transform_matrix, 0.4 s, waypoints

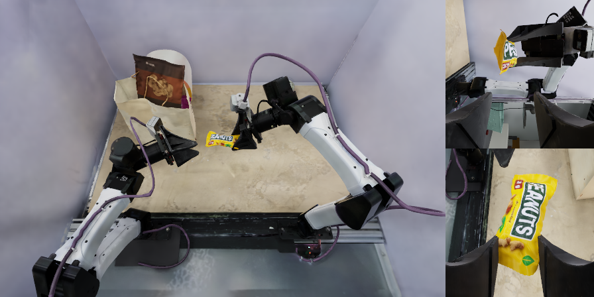R 229 -27 293, -10 88 -47, 99 5 -13, 43. L 204 102 296, 47 -88 -1, 2 0 100, 50. Camera -108 12 857, 48 0 -88, 0 -100 0
right matrix: 0.093 0.990 -0.103 0.229 0.475 0.047 0.879 -0.027 0.875 -0.131 -0.466 0.293; gripper: 0.043
left matrix: 0.884 0.021 0.466 0.204 0.466 0.001 -0.885 0.102 -0.019 1.000 -0.009 0.296; gripper: 0.050

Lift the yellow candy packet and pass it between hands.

right matrix: 0.098 0.988 -0.116 0.226 0.469 0.057 0.881 -0.026 0.878 -0.141 -0.458 0.295; gripper: 0.039
left matrix: 0.876 0.073 0.477 0.219 0.477 0.027 -0.879 0.066 -0.077 0.997 -0.011 0.291
